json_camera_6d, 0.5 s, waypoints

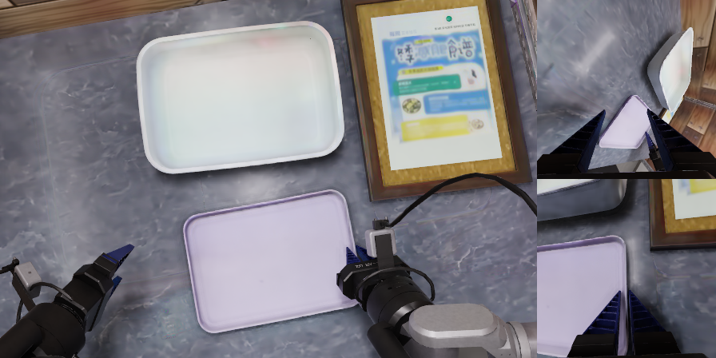R 155 129 986, -26 -43 87, 97 -15 21, 17. L -240 140 885, 28 -45 85, 40 -75 -53, 76. Camera 1011, 0 -11 -99
{"right": {"position": [0.155, 0.129, 0.986], "rotation": [-0.044, -0.890, -0.453, 0.965, -0.155, 0.210], "gripper": 0.017}, "left": {"position": [-0.240, 0.140, 0.885], "rotation": [-0.873, -0.486, 0.031, 0.399, -0.750, -0.528], "gripper": 0.076}}

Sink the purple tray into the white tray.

{"right": {"position": [0.163, 0.117, 0.951], "rotation": [-0.042, -0.891, -0.451, 0.965, -0.152, 0.211], "gripper": 0.000}, "left": {"position": [-0.240, 0.140, 0.885], "rotation": [-0.873, -0.486, 0.031, 0.399, -0.750, -0.528], "gripper": 0.075}}
